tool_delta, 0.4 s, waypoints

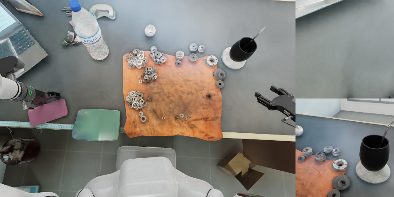R 438 573 160, -31 57 76, 93 2 37, 62. L -390 681 154, -4 100 9, 94 1 34, 62. Camera 697, 2 97 23, 100 -2 0

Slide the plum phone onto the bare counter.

L462505495497500525500
